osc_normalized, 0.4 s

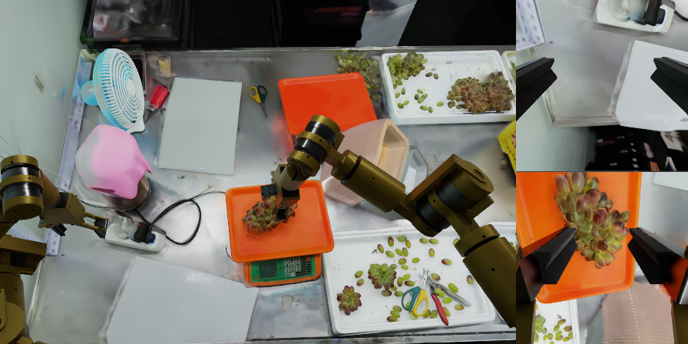R 457 -6 250, 21 9 -97, 97 12 22, 54. L 345 490 234, -1 1 -100, -1 -100 -1, 91. Camera -6 48 1335, 45 0 -89, 4 -100 2

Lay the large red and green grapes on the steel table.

[0.031, 0.007, -0.067, 0.009, 0.000, -0.005, -0.17, 0.000, 0.000, 0.000, 0.000, 0.000, 0.000, -1.00]
